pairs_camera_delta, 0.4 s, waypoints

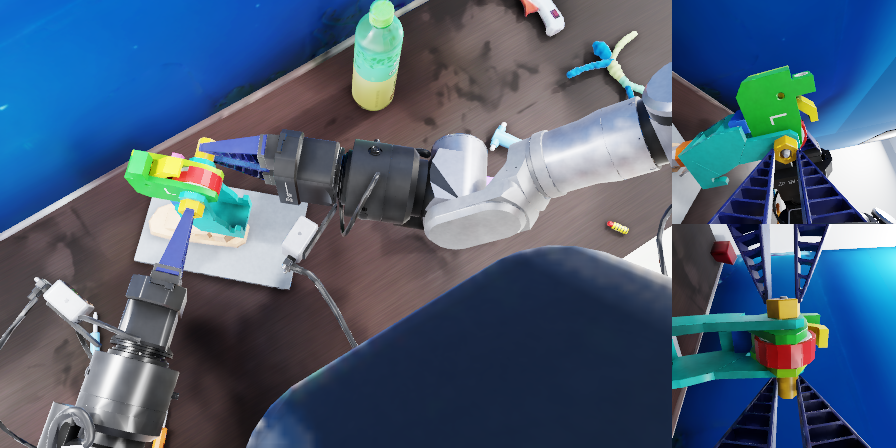R -144 -80 733, -100 -9 3, 0 -29 -96, 20. L -165 -5 710, 20 -94 28, 22 -24 -95, 23. Camera 878, 0 -29 -96

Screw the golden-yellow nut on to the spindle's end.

R: position x=+0 y=+0 z=+0 grip=-20 | L: position x=+0 y=+0 z=-1 rotation rx=+2.1 ry=-10.2 rz=+3.2 grip=-23
